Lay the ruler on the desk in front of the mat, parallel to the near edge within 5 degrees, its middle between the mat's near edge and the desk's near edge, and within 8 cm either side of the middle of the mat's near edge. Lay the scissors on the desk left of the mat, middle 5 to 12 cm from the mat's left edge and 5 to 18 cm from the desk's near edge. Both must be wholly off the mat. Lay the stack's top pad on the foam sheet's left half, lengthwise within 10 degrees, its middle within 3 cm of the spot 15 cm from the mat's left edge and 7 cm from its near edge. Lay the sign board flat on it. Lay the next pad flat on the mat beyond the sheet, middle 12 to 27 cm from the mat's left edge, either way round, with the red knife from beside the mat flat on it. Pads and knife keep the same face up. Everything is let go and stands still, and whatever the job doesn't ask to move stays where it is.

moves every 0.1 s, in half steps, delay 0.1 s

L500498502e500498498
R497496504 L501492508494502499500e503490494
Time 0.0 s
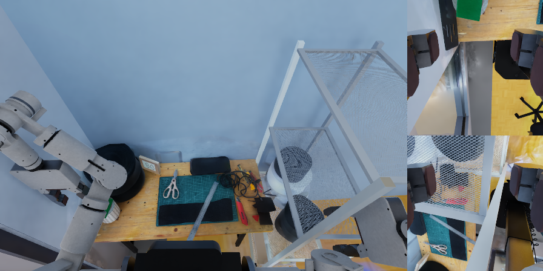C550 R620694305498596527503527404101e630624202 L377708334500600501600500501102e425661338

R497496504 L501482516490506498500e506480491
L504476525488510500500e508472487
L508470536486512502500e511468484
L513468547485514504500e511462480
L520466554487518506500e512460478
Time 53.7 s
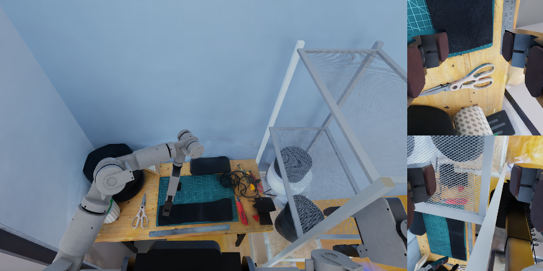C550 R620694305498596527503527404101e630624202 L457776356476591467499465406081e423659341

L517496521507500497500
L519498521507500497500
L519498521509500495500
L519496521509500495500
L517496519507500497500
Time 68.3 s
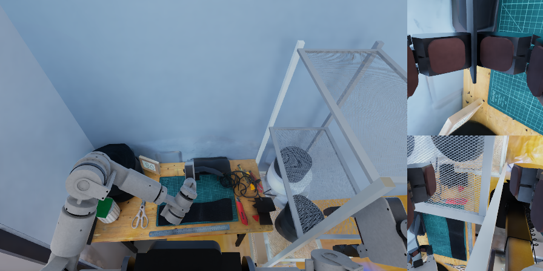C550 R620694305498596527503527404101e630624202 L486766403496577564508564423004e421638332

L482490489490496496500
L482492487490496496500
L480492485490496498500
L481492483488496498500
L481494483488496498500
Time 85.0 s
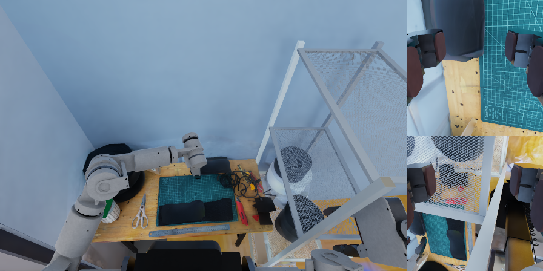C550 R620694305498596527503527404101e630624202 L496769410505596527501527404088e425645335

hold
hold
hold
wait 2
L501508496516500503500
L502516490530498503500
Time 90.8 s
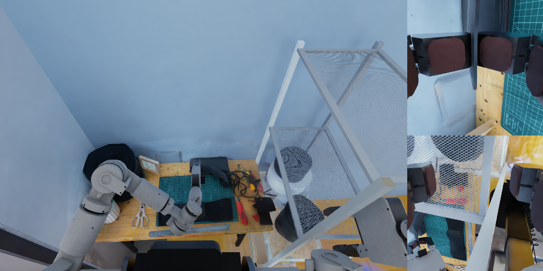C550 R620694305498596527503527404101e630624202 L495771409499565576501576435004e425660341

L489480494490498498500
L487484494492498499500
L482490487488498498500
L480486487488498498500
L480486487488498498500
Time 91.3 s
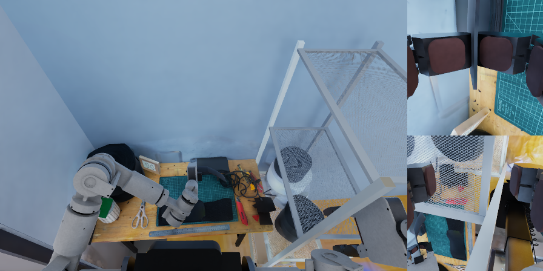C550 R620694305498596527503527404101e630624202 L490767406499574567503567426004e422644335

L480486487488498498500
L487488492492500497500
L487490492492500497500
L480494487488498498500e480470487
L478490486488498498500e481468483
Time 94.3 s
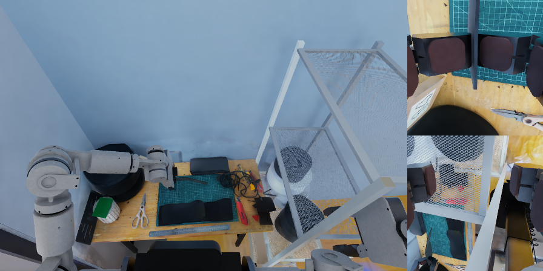C550 R620694305498596527503527404101e630624202 L461774394503597524509524403004e398626328

L502512490500500500512
L503512482500498500505
L502512476
L501508484
L500510486500500502500e517494493
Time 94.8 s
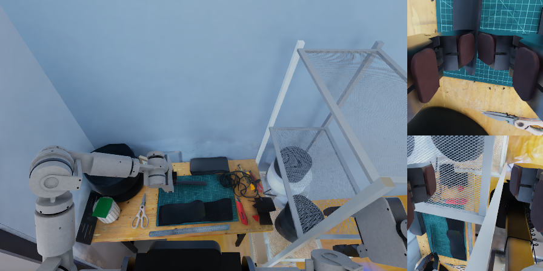C550 R620694305498596527503527404101e630624202 L461778389502597523510523403016e399626328

L503514480
L501510484
L501512484502500502500
L503516482
L501518480e508506503
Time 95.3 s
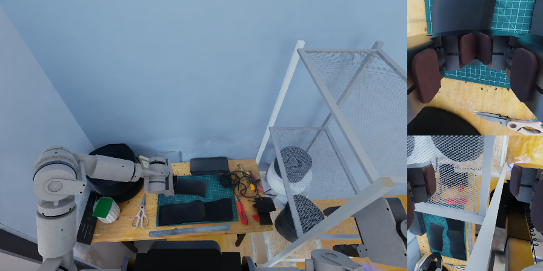C550 R620694305498596527503527404101e630624202 L461782385501597524511523403017e403624327

L500512488e499508508
L502512490498500502507
L502516488500500502506
L502516488
L500514490
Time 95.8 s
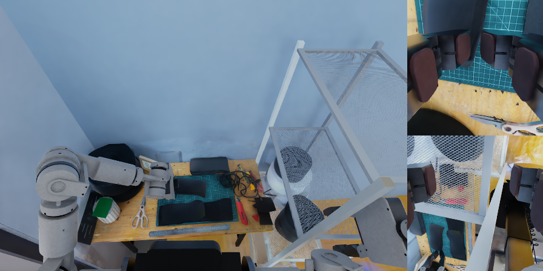C550 R620694305498596527503527404101e630624202 L461785382500597524510524403023e405625327

L501508496
L501508496500500502508e494512511
L501512496500500502508e494516513
L503514492
L501512496
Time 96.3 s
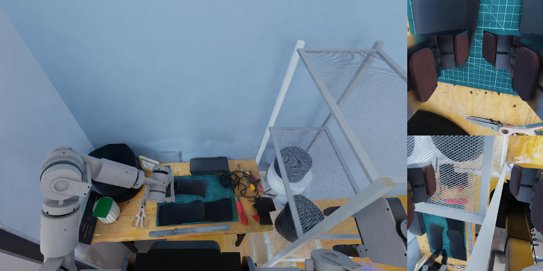C550 R620694305498596527503527404101e630624202 L461787381499597524509524403029e406627328

L501510496
L501508496
L499506496500500502537e496512510
L501504496500500502531e494512511
L501506494498500500510
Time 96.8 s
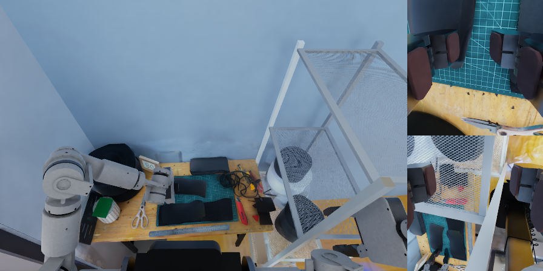C550 R620694305498596527503527404101e630624202 L461790379498597524509524403056e406628329

L503502494
L501500494500498500505
L501500496
L501500496
L501498496
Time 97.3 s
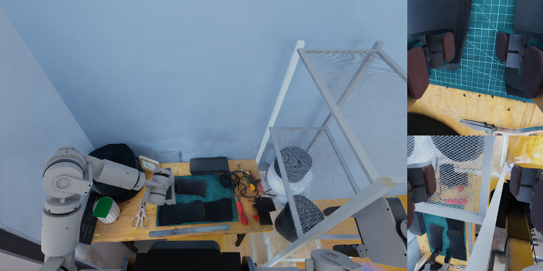C550 R620694305498596527503527404101e630624202 L461790378498597523510524403065e405629330

L501498496
L501500496e495506507
L501500494e495508507
L501500494
L501498496
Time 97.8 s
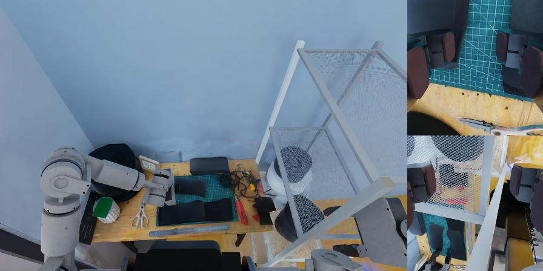C550 R620694305498596527503527404101e630624202 L462790377498597524510524403065e405629330

L503498496
L501500496500500502500
L500500498
hold
hold
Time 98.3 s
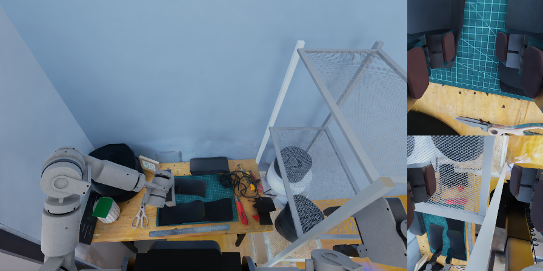C550 R620694305498596527503527404101e630624202 L461790376497597523510524403065e405629330

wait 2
L500488500
L498476502
L499472504
L499470504
L499470504
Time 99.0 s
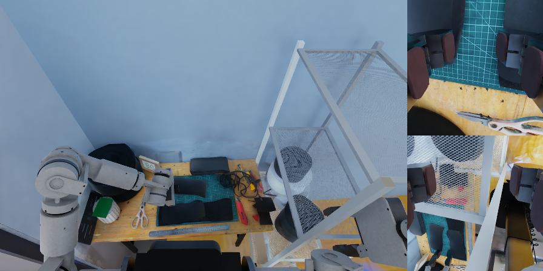C550 R620694305498596527503527404101e630624202 L461786375497597523510523403065e404628329

L499470504
L499472504e499476480
L499476504e506478479
L494478511
L490480515
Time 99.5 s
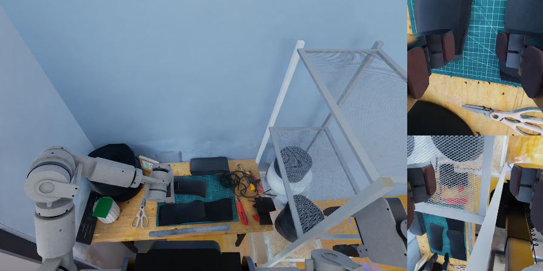C550 R620694305498596527503527404101e630624202 L461779376497597523509523403065e402623326

L487480516
L487478516
L488478514e497484483
L489478516e501482482
L487478518
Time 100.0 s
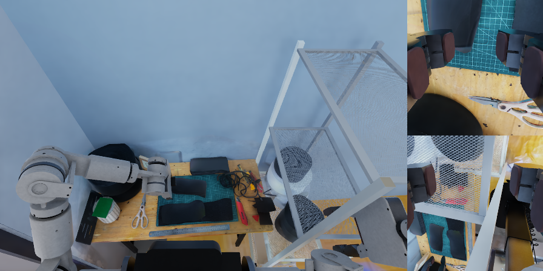C550 R620694305498596527503527404101e630624202 L458774380497597522509523403065e399621324

L490484513
L490484515
L489482518
L487482518e498488488
L487482516e501486484
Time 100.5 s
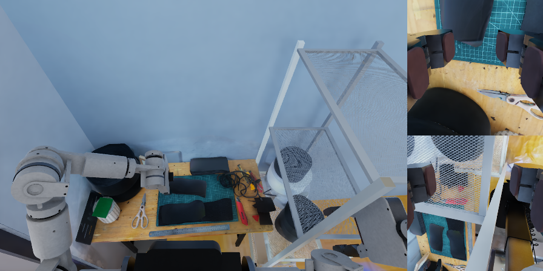C550 R620694305498596527503527404101e630624202 L455769384497597523509523403065e397620323

L487480520
L487480518
L487482516
L490484515
L487486516500502500496e499494492
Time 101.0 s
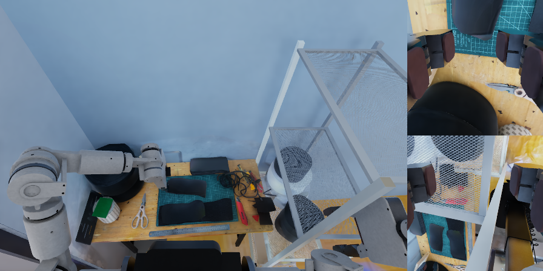C550 R620694305498596527503527404101e630624202 L452764388497597523509523403065e395618322

L485488520500504500500e499494494
L482488523500504502500
L485488520500504502500
L485488520500504500500
L483488519500504500500
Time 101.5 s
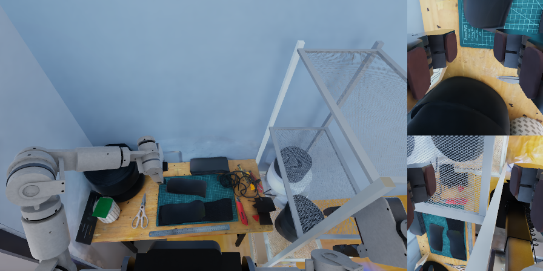C550 R620694305498596527503527404101e630624202 L448760394497597523505523403059e394618321

L485488520500504502500
L487492516e500498498
L487496518500506500500e498500500
L482498521500510502500
L482498521499510504500
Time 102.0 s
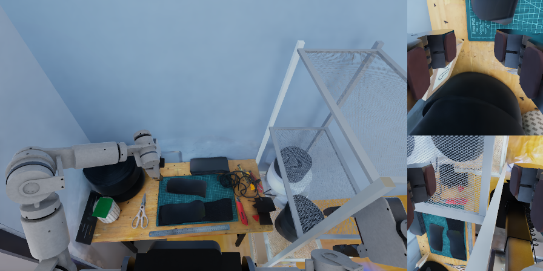C550 R620694305498596527503527404101e630624202 L444758399497597523500523403060e391619322

L482500521500510502500
L482500523500510502500
L482500521497510504500
L487500518498508502500
L487502518500508502500
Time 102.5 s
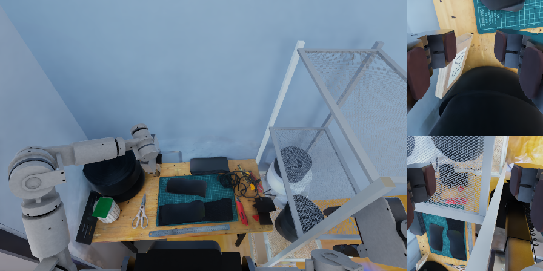C550 R620694305498596527503527404101e630624202 L439758404497597523489522403060e389622325

L483502519500510502500
L482504521500512502500
L482504521499510504500
L485502518499510504500e501510508
L487502518500510502500
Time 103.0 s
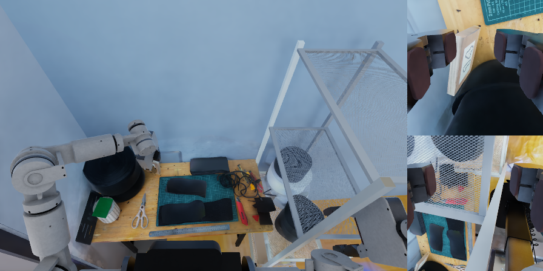C550 R620694305498596527503527404101e630624202 L435758410496597523479521405060e386625328

L488502514500506502500
L490502513500506502500
L490502513500506502500
L490502511498506500500
L492502511498506500500
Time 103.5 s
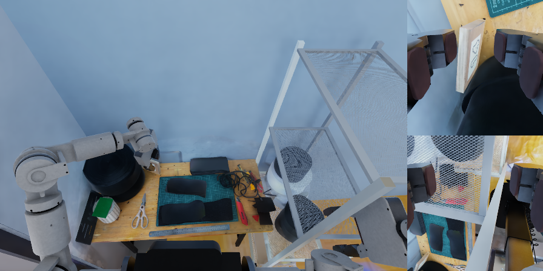C550 R620694305498596527503527404101e630624202 L432759413496597522472520406060e385627329

L492502511500504502500
L492502509
L495502507500504502500
L495502505
L495500505500504500500
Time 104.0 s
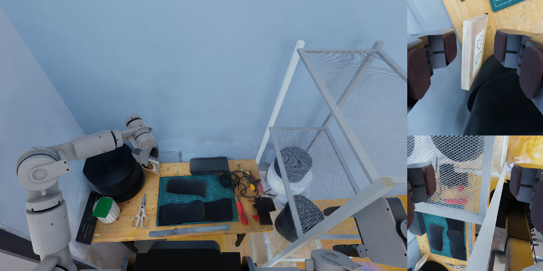C550 R620694305498596527503527404101e630624202 L430759416496597522469520407060e384629331

L495500505
L495502505500502500500
L497502506
L497500504500502502500
L497500504
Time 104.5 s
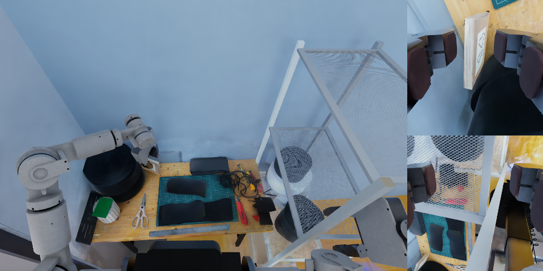C550 R620694305498596527503527404101e630624202 L429759417496597522466520408060e384630331

L495500503500502500500
L497500504
L497502504500502500500
L497502504
L495500505500504502500
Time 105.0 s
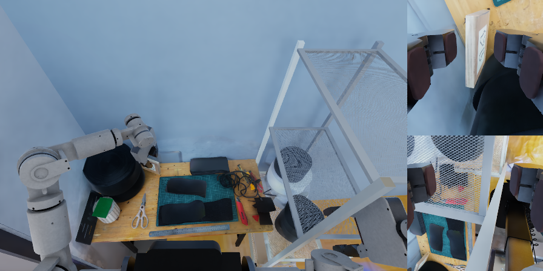C550 R620694305498596527503527404101e630624202 L429759418496597522464519409060e384631332

L495500505
L497500504
L497502504
hold
hold
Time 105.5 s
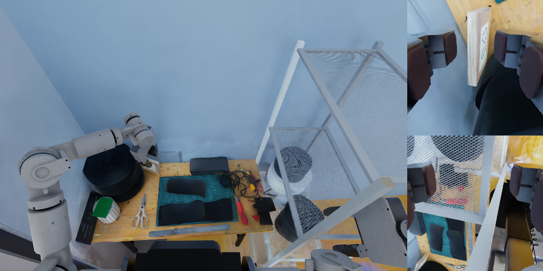C550 R620694305498596527503527404101e630624202 L428759419496597522463519409060e384632332

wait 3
L500512502500500500496
L497524504
L497528506
L497528506
L497522504
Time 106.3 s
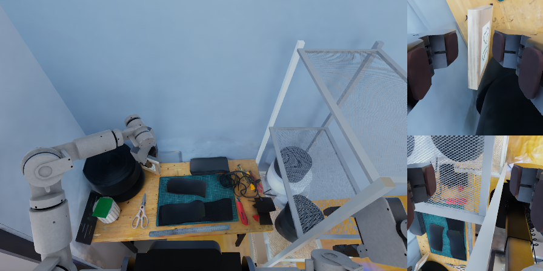C550 R620694305498596527503527404101e630624202 L427763420496597522463519409055e384634334

L500522502
L500526502
L500530500500498500500
L500526502
L500526502498500500496
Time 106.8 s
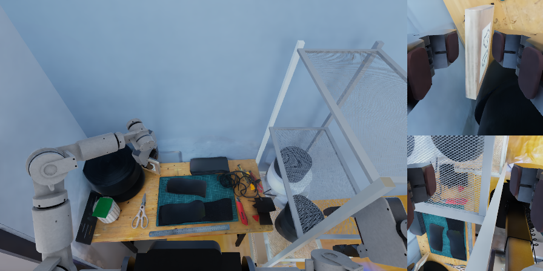C550 R620694305498596527503527404101e630624202 L427770421496597522463519409055e384636335

L500528500498500500495
L502526500e512504504
L500522500e512502502
L500514502
L500506500500500500471
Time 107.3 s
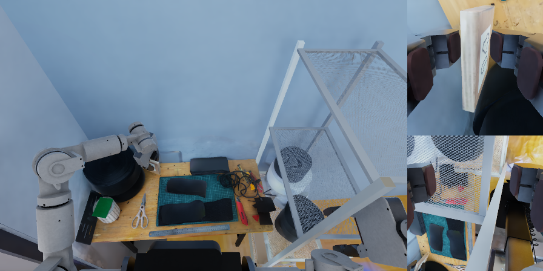C550 R620694305498596527503527404101e630624202 L427776421496598521464519409050e386638337

L502500498500500500471
L507496497
L511494494
L515488492
L522478491
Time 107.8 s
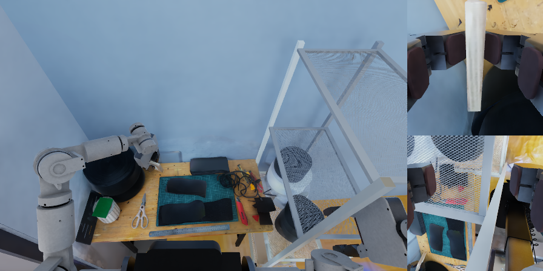C550 R620694305498596527503527404101e630624202 L428777420496598521463518409019e387638337

L520476491
L518478491
L518478491
L511486496
L504496501
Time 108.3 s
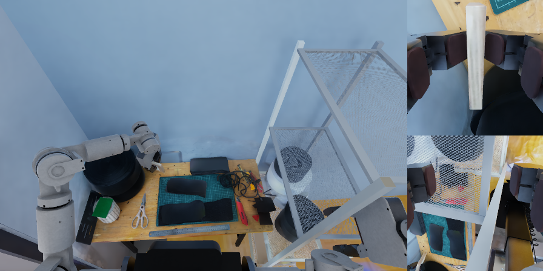C550 R620694305498596527503527404101e630624202 L432772418496598521463518409020e389636335

hold
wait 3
L509494491
L517488484
L519486485
L519486485500498500500
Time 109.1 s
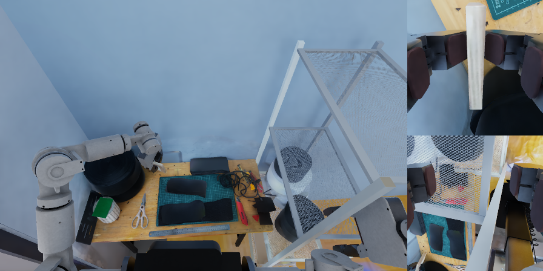C550 R620694305498596527503527404101e630624202 L435770416496598521464518409020e390634334

L519488483
L519488485
L519486485
L516488486
L515494484498498502500
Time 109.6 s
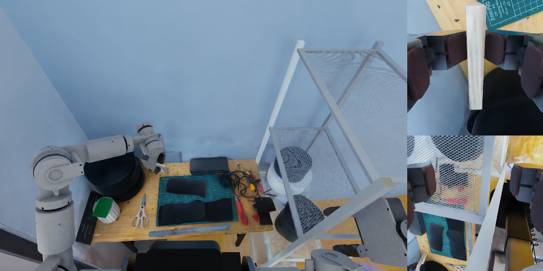C550 R620694305498596527503527404101e630624202 L439766412496598521465518408020e393631333

L515498480496496501500
L520498479494494501500
L518498477494494501500
L520498479e508506503
L518500479496496499500e506504503
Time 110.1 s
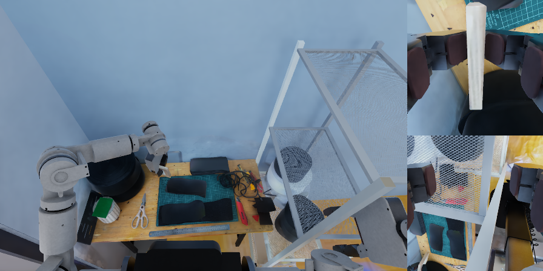C550 R620694305498596527503527404101e630624202 L444765406493598517468514406020e397631332

L518498479494496499500
L513498482496496501500
L515500482496496501500
L516502478496494501500
L516502476496494499500
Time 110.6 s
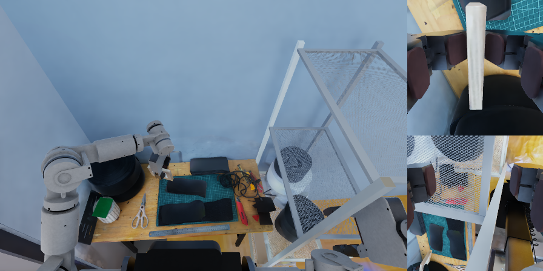C550 R620694305498596527503527404101e630624202 L447764401492599512472510404020e400632333

L516502476494496499500
L516500478494496501500
L518500479494494501500
L518502477494494501500
L515502480
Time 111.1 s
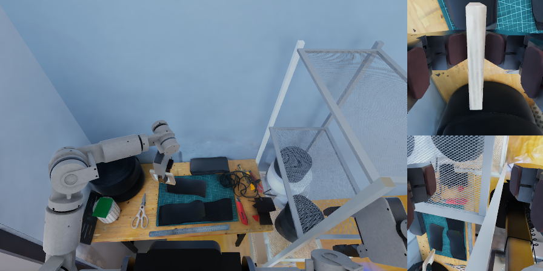C550 R620694305498596527503527404101e630624202 L452765395491599507477505403020e404633333

L513502482496496501500
L515500480494494501500
L518500479496494499500
L516502476496494499500
L516502476494496501500e511514506
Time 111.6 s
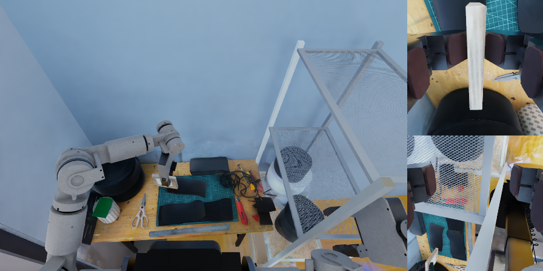C550 R620694305498596527503527404101e630624202 L456765389491600502482500402020e408635333

L518502477494496501500e513516508
L518502477494494501500
L513500482496496501500
L513502482496496499500
L516502478494494499500
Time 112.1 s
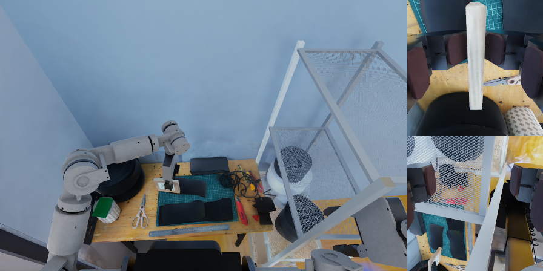C550 R620694305498596527503527404101e630624202 L460765384490599497486495401020e412637334

L516502476494494501500
L516502476496494501500
L516502476496496501500
L516502476494496501500
L518502479494494501500
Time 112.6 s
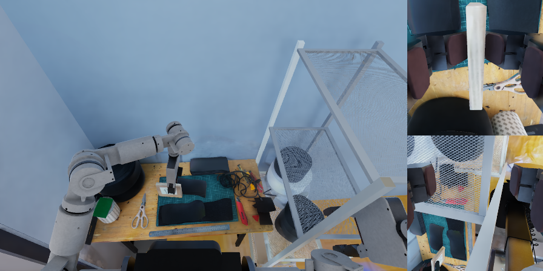C550 R620694305498596527503527404101e630624202 L464765378490599491491490401020e415639334

L515502482496496501500
L513500480496496499500
L514502476494494499500
L516502476494494501500
L518502477494494501500
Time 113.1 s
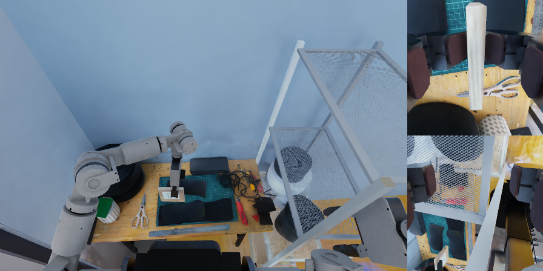C550 R620694305498596527503527404101e630624202 L467766372490598486496486401020e418641335

L518502477494496501500
L516502478496496501500
L516502478496494501500
L513500480496496499500
L513502480494496499500
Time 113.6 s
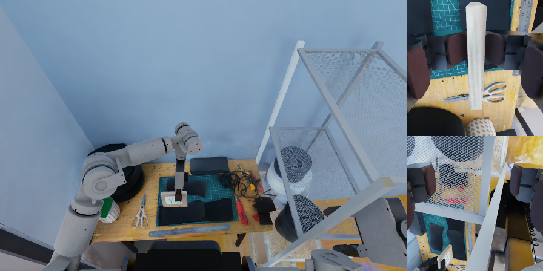C550 R620694305498596527503527404101e630624202 L472766366490598481501481402020e422644335

L514502478494494501500
L518502477494494501500
L518502477494496501500
L516502476496496501500
L516502476496494501500
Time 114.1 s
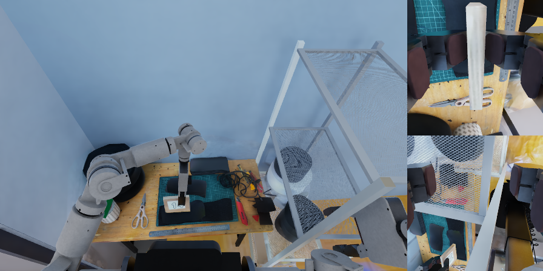C550 R620694305498596527503527404101e630624202 L476766360490596475506476403020e425647336

L516500476494494499500
L515502480494496499500
L513508482496496501500
L515514480496496501500
L514516478494496499500
